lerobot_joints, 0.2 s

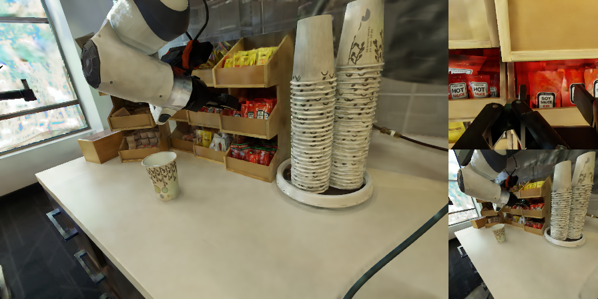R joints -46 3 37 -124 153 167 21, 661 -119 212, 91 -3 -42, -3 -100 0, 56. Camera 206 -510 342, 67 63 -39, 65 -75 -11
{"j1.pos": -46.1, "j2.pos": 3.0, "j3.pos": 36.7, "j4.pos": -123.5, "j5.pos": 153.4, "j6.pos": 166.6, "j7.pos": 21.3, "grip.pos": 64}

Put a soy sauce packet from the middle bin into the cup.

{"j1.pos": -44.6, "j2.pos": 9.6, "j3.pos": 35.7, "j4.pos": -117.5, "j5.pos": 158.4, "j6.pos": 168.5, "j7.pos": 12.8, "grip.pos": 65}
